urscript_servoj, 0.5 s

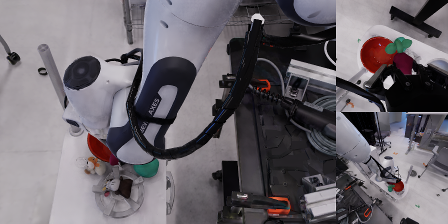R joints 3 67 -5 -94 -1 155 -27, 590 -39 133, -10 -9 -99, -47 88 -4, 50. Camera 452 388 952, 4 -56 -83, -100 -7 0
servoj([0.0447, 1.1650, -0.0876, -1.6353, -0.0197, 2.7068, -0.4664])
rq_move(110)

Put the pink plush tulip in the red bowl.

servoj([-0.0478, 1.3358, -0.0968, -1.2702, -0.0353, 2.5137, -0.5442])
rq_move(229)
